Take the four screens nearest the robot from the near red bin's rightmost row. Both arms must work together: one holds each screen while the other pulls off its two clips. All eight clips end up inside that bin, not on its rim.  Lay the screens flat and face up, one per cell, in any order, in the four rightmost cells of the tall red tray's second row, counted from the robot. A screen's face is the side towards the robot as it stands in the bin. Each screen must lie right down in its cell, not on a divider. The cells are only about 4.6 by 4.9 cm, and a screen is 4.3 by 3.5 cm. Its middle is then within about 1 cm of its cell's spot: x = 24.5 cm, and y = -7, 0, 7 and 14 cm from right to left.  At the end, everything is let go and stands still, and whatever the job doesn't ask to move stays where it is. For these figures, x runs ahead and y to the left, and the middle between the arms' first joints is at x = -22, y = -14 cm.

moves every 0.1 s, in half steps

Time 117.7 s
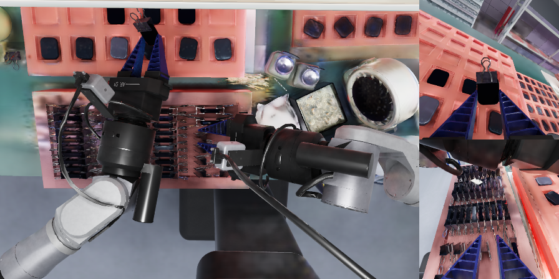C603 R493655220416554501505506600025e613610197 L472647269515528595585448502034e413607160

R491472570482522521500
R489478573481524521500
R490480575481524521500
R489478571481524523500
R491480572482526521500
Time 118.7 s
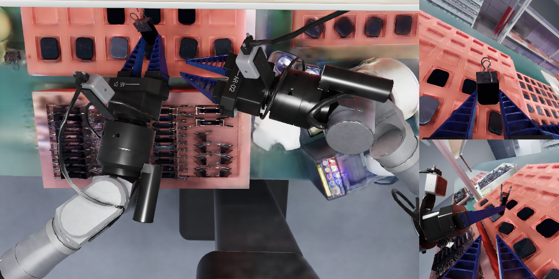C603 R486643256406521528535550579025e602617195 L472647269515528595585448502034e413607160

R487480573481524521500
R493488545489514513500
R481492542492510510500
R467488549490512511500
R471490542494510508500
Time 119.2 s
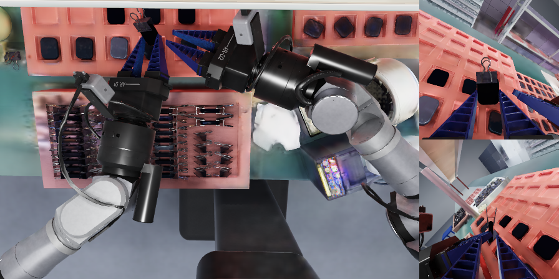C603 R480641268408514537537563568025e593620197 L472647269515528595585448502034e413607160

R472496529499506504500
R469500526
R470496522
R483496516
R486496512
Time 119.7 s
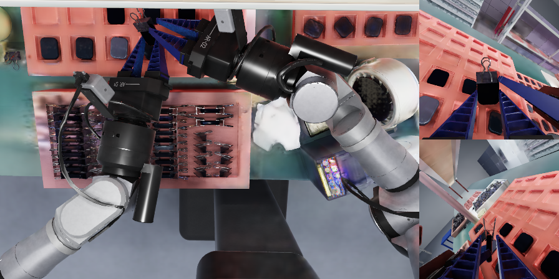C603 R474641273409513539538564567025e585620200 L472647269515528595585448502034e413607160

R487498514
R484496512
R488498511e494488518
R488496509e498488519
R489502507
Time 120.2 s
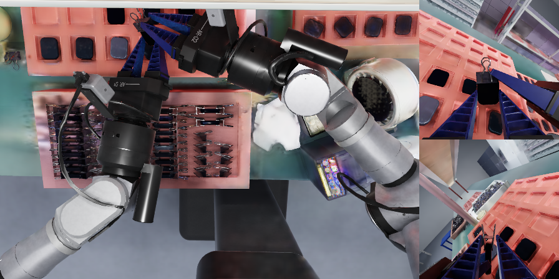C603 R470642275409513539538564567025e582618203 L472647269515528595585448502034e413607160

R487500507
R491498506
R497494505
R499494504
R499494504
R501494504
R501494504
R501496504
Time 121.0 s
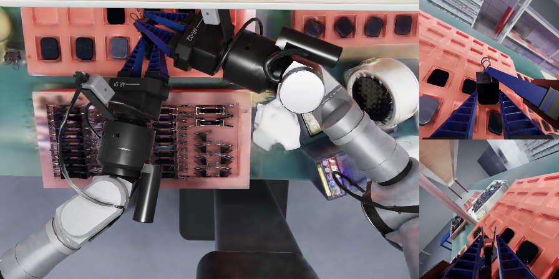C603 R469642275409513539538564567025e581618203 L472647269515528595585448502034e413607160

hold
hold
hold
hold
R500500500498500500482
R500500500498500500482
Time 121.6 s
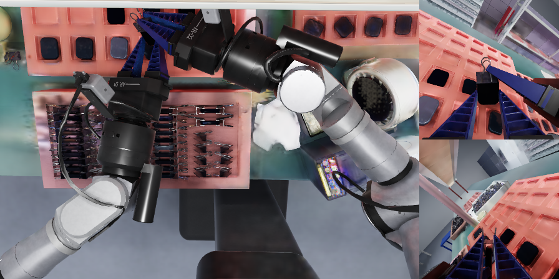C603 R469641276409513539538565566016e581618203 L472647269515528595585448502034e413607160

R500500500500500500491
R500500500500500500494
R500502500500500500494
R500500500500500500494
R499496504
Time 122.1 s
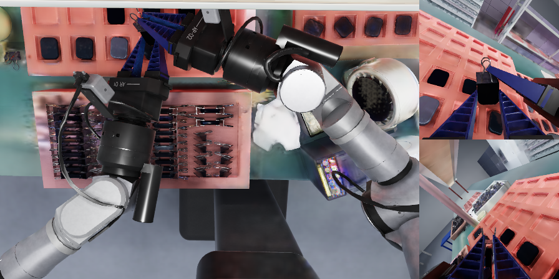C603 R469641276409513539538565566014e580618204 L472647269515528595586448502034e413607160

R496492509
R493490514
R492486518
R494482524 L505502497
R492478527 L505502497
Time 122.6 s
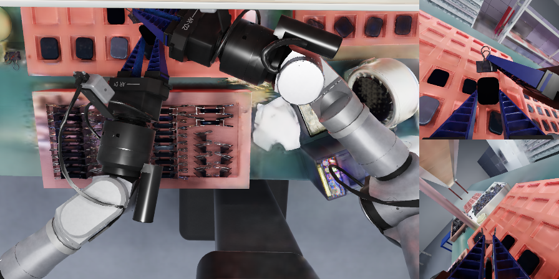C603 R467639279409513539538564567014e579615207 L472647269515528595586448502034e413607160

R489482523e492476527
R488480526e491474529
R521482518
R551476508
R544484504
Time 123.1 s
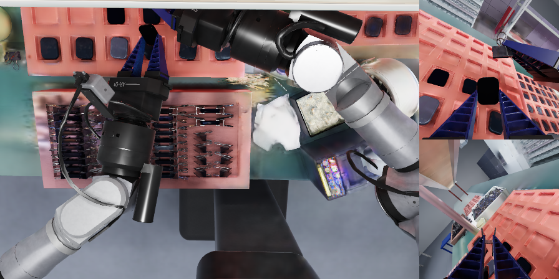C603 R472633284409513540538565566014e583611211 L472647269515528595585448502034e413607160

R542498488503494495490
R557504480506492492490
R552504487507494494490
R536518472508490492490
R535534458513484486490
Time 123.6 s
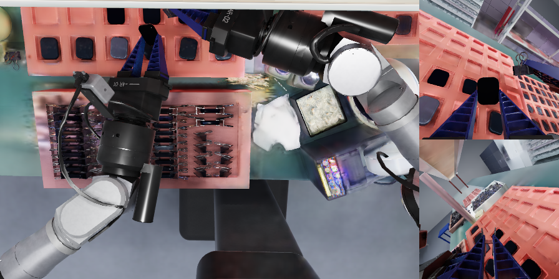C603 R484635279407517533537557574014e594611209 L472647269515528595585448502034e413607160

R534538461511486487490
R530530455511486487490
R530528445515482484490
R522528449513484486490
R520522446511486487490
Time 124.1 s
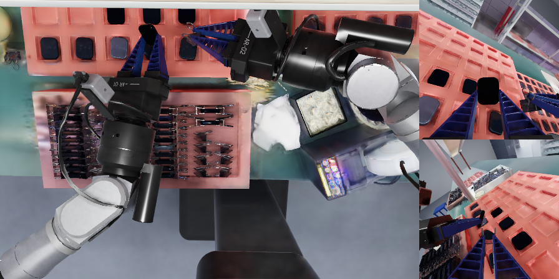C603 R491643268406526523533543584014e602610205 L472647269515528595585448502034e413607160

R523520435513484485490
R518514440513484486490
R516514438511484487490
R518516432513482485490
R517514436511484487490e529494483
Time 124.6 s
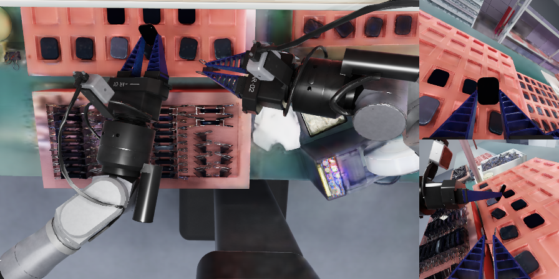C603 R497647252408536514525528593014e612607202 L472647269515528595585448502034e413607161

R517512436511484487490e528496481
R521512433515484484490
R518512438513484486490
R517512434511484487490 L518504506490502509490
R520516431513484485490 L538508513482506517490
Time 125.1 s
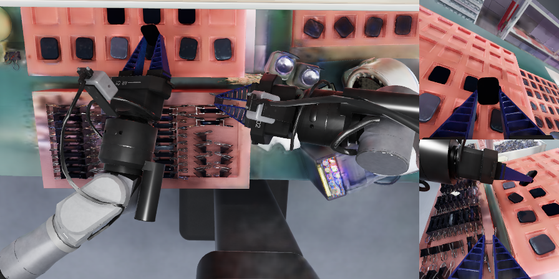C603 R502650237412547507515513598014e619603199 L474648269514534593588452504034e413607165

R517514434511484487490 L544498518487508515490
R517514434511484487490 L541502517486506518490
R520518431513482486490 L543508516482506519490
R517516434511484487490 L546500518485506514490
R512534448506490490490 L546506520482506519490
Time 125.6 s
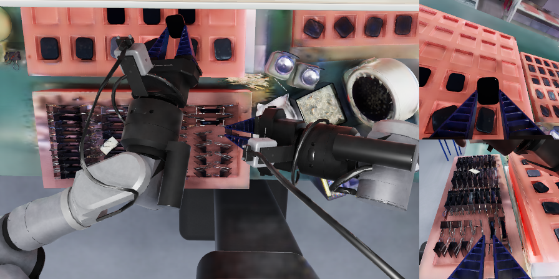C603 R506654223418557502503502600014e623601196 L484650273513549586594465506034e417608181

R507550453505492495490e500526467 L555512522477508524490
R504538468e500522473 L537500518489506515490
R502534483 L535502518487506515490
R500540492 L543516516477506522490
R501534489 L538500520489506513490
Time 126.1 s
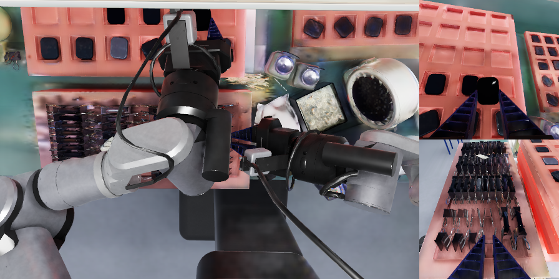C603 R507664217419559500500499600014e622605191 L496653277508566575599484504034e431608201

R501512496 L527504516491504513490
L528512512485504516490
L532504515487504514490
L521506511489502513490
L515510509494502508490
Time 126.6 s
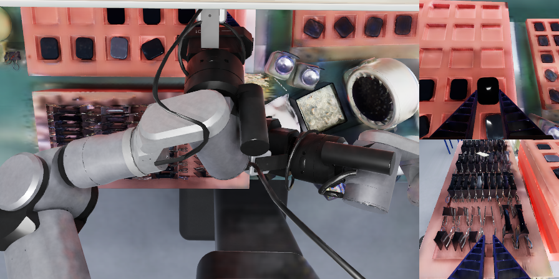C603 R508665217419559500500499600014e622606191 L502655280502574567600496502034e441607210

L510512508497502505490
L507514504497502505490
L509510504
L507510502497502503490
L505510503
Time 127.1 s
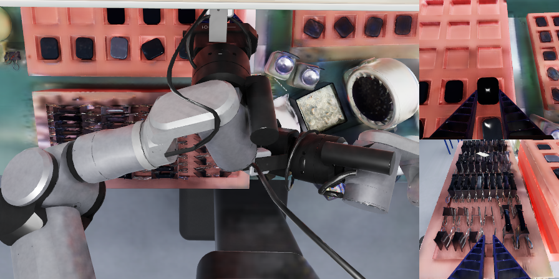C603 R507665217419559500500499600014e622606191 L504657281501576565600498501034e444607211

L505510505497500503490
L507508502
L504504501
hold
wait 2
R500500500500500500514
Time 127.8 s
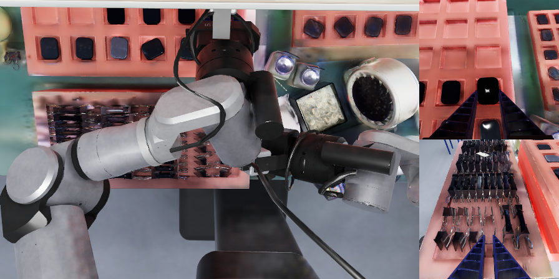C603 R507665217419559500500499600015e622606191 L505659281500577564600499501034e446607212

R500500500500500500508
R500500500500500500505
hold
hold
hold
R514486499
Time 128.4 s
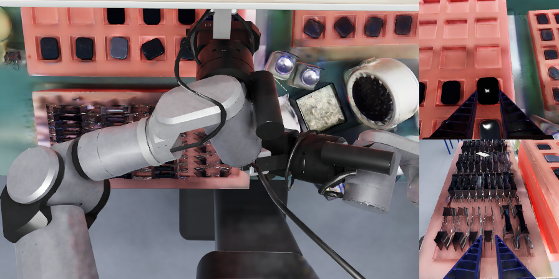C603 R508665216419559500500500600022e623605191 L505659281500577564600499501034e446607212

R531472499
R548464501
R557462498
R541476498
R542480496 L500506500
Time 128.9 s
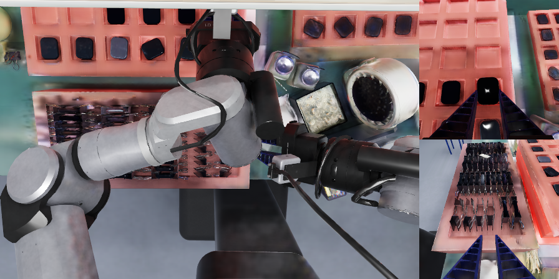C603 R519658215419559500500500600022e632595188 L504659281500577564600500501034e446607212

R554478493 L500512502500502502490
R555480497 L502514500
R543482498 L502510500
R536484497 L502508500
R531488499 L500508500
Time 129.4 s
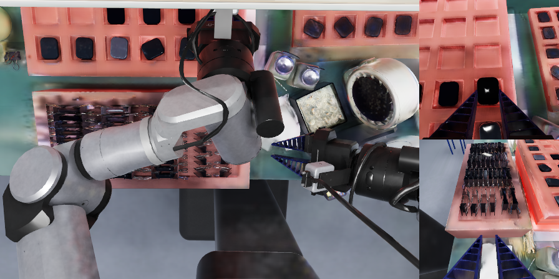C603 R531654214419559500500500600022e639584183 L505661282500576564600501500034e446608212

R522490499 L500506498
R518492500 L500504498
R514492499 L502504500
R513494501e504498484 L502504500
R510494500e504502484 L500504498
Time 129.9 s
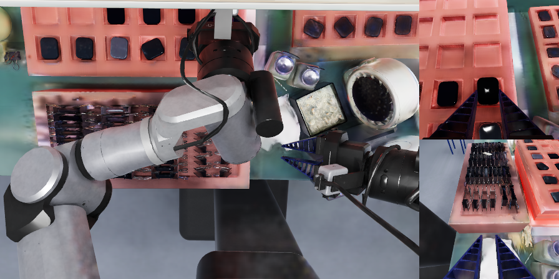C603 R535652213419559500500500600022e641580180 L505662281500577564600501500034e446608212

R510494500 L500504498
R506496499 L501504498491500498490
L501506496483500498490
L499502502479498499490
L499504502475498500490
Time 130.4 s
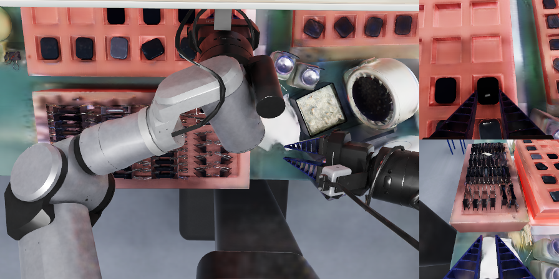C603 R536652213419559500500500600022e642580178 L505664280500584554600500499034e448606213

Re499510494 L499500502485500499490
Re499510494
hold
hold
hold
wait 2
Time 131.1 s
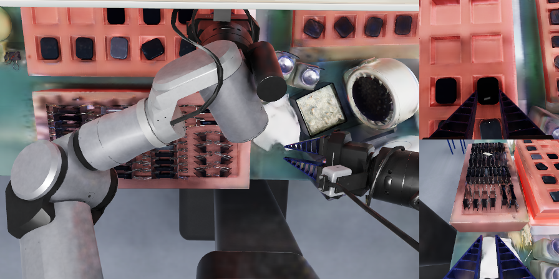C603 R536651213419559500500500600022e642581177 L505664281500587550600500500034e449605215

hold
L500500502500500500514
L500500502500500500505
hold
hold
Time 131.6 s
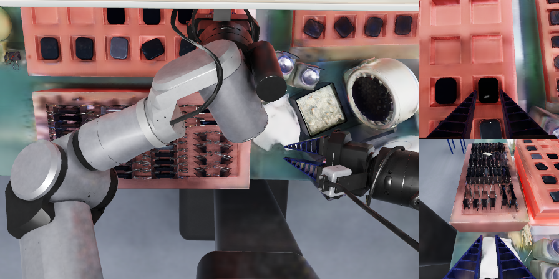C603 R536651213419559500500500600022e642581177 L505664281500587550600500500039e449605215

hold
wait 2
L501488496
L502476491
L493462489
L486458487
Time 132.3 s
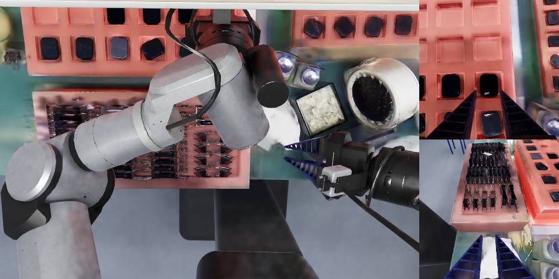C603 R536651213419559500500500600022e642581177 L504659279500587550600500499039e447604215

L465460484506498501500
L448466480510498500500
L452478481508500500500e441482486
L454478482508500500500e441476486
L452474481508502500500
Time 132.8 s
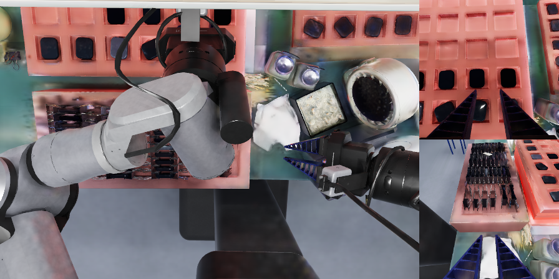C603 R536651213419559500500500600022e642581177 L492651275500583556600500500039e435600212

L454478480506500501500
L475488490
L479490491504500499500
L475488490
L475488492504500499500e471478491
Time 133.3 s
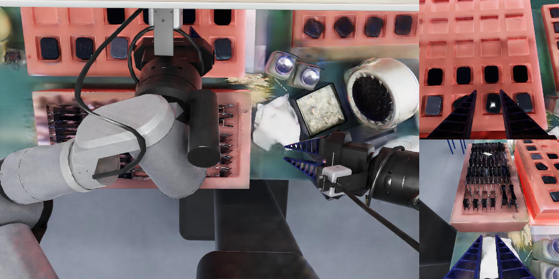C603 R536651213419559500500500600022e642581177 L485647272500581559600500500039e426598207

L482490494e476478494
L486494493
L490494494502500501500
L488494495
L488496495
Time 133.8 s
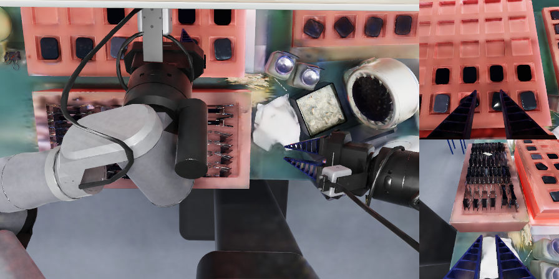C603 R536651213419559500500500600022e642581177 L481645271500580560600500499039e422594206

L488496495502498500500
L491496496e484484496
L491496498e487482497
L496498499
hold
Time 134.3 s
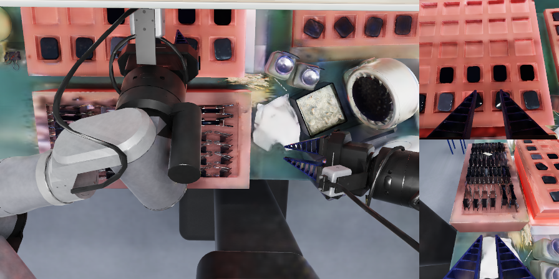C603 R536651213419559500500500600022e642581177 L480645270500579561600500500039e420592205

hold
hold
hold
hold
hold
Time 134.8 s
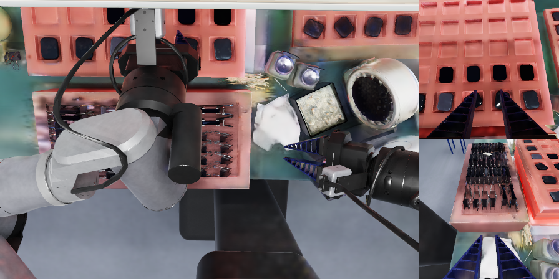C603 R536651213419559500500500600022e642581177 L480645270500579561600500500039e420592205

hold
hold
hold
hold
hold
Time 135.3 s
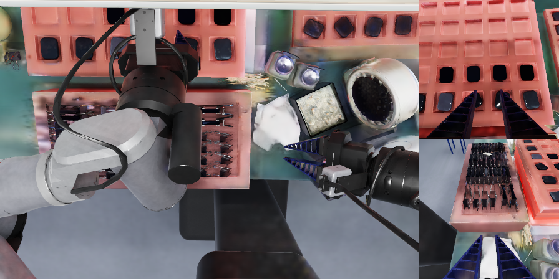C603 R536651213419559500500500600022e642581177 L480645270500579561600500500039e420592205

done
